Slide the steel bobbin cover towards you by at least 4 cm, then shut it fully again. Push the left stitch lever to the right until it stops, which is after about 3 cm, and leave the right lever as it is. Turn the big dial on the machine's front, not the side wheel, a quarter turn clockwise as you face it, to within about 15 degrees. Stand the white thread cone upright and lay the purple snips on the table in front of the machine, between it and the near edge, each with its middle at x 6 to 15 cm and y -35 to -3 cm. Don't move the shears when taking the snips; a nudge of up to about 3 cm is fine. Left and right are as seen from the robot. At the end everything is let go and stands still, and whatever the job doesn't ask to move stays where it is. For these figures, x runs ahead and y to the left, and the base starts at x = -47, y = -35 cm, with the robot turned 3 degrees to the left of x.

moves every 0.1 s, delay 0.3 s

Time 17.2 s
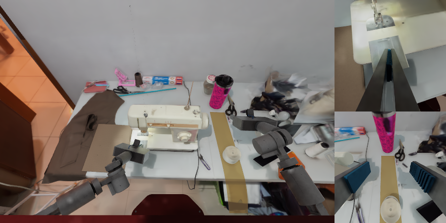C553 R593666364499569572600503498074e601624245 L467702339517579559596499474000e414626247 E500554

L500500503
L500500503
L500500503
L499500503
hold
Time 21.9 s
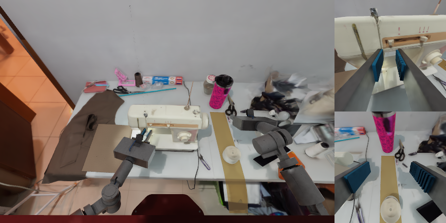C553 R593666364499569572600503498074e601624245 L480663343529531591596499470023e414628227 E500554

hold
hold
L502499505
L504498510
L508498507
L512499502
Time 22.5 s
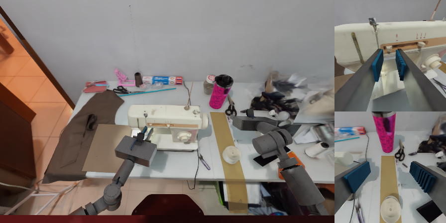C553 R593666364499569572600503498074e601624245 L481661344529528592595499470023e415628229 E500554

L513500500
L514500500e504499509
L513499500e503499510
L513499500
L511499500
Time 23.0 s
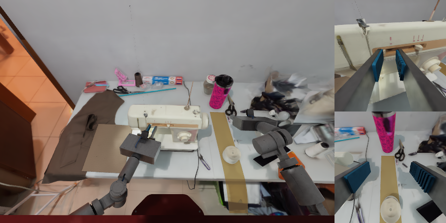C553 R593666364499569572600503498074e601624245 L486661346528528592596500471023e419628232 E500554

L509499500
L506500500
L505500499e498500508
L503500499e497500507
hold
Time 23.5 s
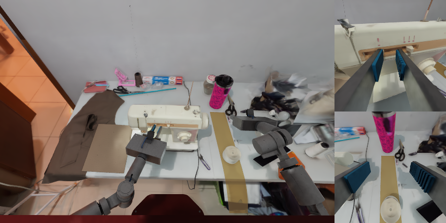C553 R593666364499569572600503498074e601624245 L491661346528528592596500470023e422627235 E500554

hold
hold
L501499500
L503499500
hold
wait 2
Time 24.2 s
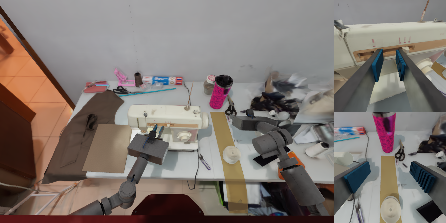C553 R593666364499569572600503498074e601624245 L493661345529528592595499470023e421627237 E500554

hold
L501500500
L502500500
hold
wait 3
L500501497
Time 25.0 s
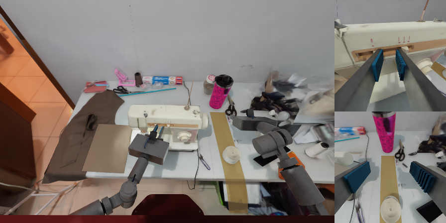C553 R593666364499569572600503498074e601624245 L494661345529528592595500470023e422627237 E500554

L499501494501501500500
L495501495
L490501498
L488500501
L486500503
L490500505
L495501507
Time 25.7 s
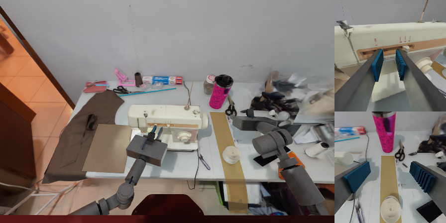C553 R593666364499569572600503498074e601624245 L492661344530527592595500469023e419627236 E500554

L500500506
L502500504
L505500502
L508500501
L509500500
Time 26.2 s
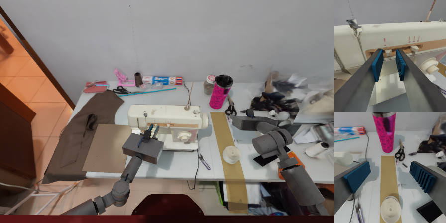C553 R593666364499569572600503498074e601624245 L488661346530527592595500469023e417628237 E500554

L509499500
L507499500e503499507
L506500499e501499507
L504500499
L502499500
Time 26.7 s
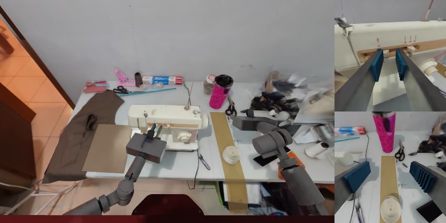C553 R593666364499569572600503498074e601624245 L491662347529528592595500470023e420627238 E500554

L502499500
L502500499
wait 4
R491501490496496499495 L498500491
R483501480492492497495 L494500482
R475502471488489496491e518495506 L479499483497499501509
R470502465485486495492e521493512 L466498489493498502509
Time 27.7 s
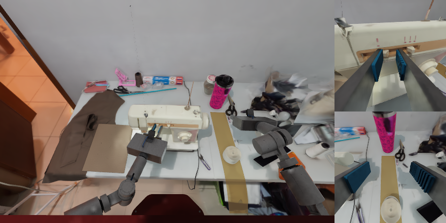C553 R593666363498570572600503499073e602624246 L492661347529527592595500470023e419627238 E500554

R469502462485485494489 L457499492491497501511
R468501462485485495491 L453498493490497501508
R467502462484485495489e506491522 L451498494490497502511
R467501463484485495491e506489526 L452497494490497502509
R470501463485485494489 L451497494490498502511
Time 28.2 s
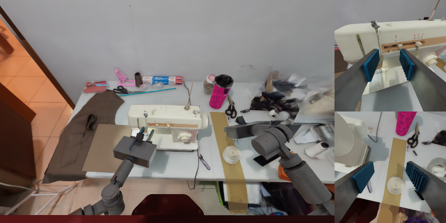C553 R579667346491585551598497522059e607622250 L478659340526536589596499472039e410628229 E500554

R468501463485485494491 L451497494490498502508
R473501469488488496492e494490522 L452496495490497503511e466490504
R479500476490490497494e501489520 L452496495491497503509e467488505
R492500488495495498500 L460497496492498502508
R498499498 L468498497494499501505
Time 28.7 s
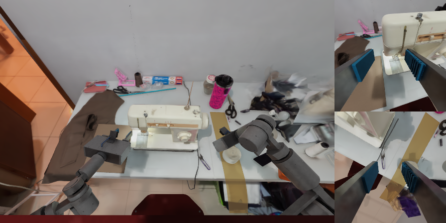C554 R561669326489597522588499548042e604618261 L452658337520553582597499477059e391625229 E500554

Re508495505 L484498499
Re508495506 L495499499
L501500499
hold
R499507500e502505502 L500507500e501507501
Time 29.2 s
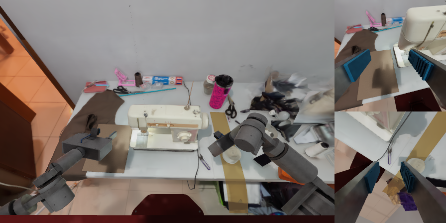C554 R557669321490598515584500553039e605615266 L436656336516562577598499480070e379620231 E500554

R500514500e502512502 L500514500e500514501
R500518500e501517501 L500518500e501518501
R500518500e501517501 L500518500e501518501
R500518499e501517501 L500518500e501518501
R500518499e501517501 L500518500e501518501
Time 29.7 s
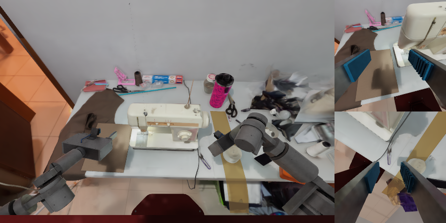C554 R550673317491598515585500552039e598619261 L429660333518562577598499478070e371624229 E500554

R500518500e501517501 L500518500e501518501
R500518500e501517501 L500518500e501518501
R500518500e501517501 L500518500e501518501
R500518500e501517501 L500518500e501518501
R500518500e501516501 L500518500e501518501
